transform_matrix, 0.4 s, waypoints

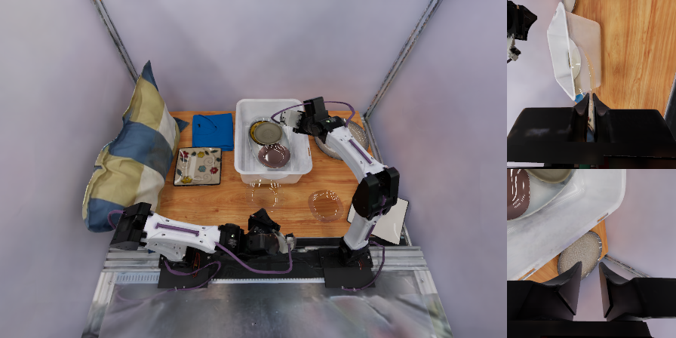R 486 -191 226, 72 6 -69, 68 -21 70, 32. L 122 12 178, 73 -50 -48, -53 5 -85, 3. Camera -168 54 963, 51 -1 -86, 0 -100 1
right matrix: 0.101 0.683 0.723 0.486 0.975 -0.213 0.064 -0.191 0.198 0.699 -0.688 0.226; gripper: 0.032
left matrix: -0.445 -0.525 0.725 0.122 -0.867 0.051 -0.495 0.012 0.223 -0.849 -0.478 0.178; gripper: 0.003

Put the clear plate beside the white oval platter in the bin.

right matrix: 0.101 0.694 0.713 0.485 0.976 -0.207 0.062 -0.191 0.191 0.690 -0.698 0.222
left matrix: -0.450 -0.532 0.717 0.123 -0.856 0.030 -0.516 0.004 0.253 -0.846 -0.469 0.185; gripper: 0.000
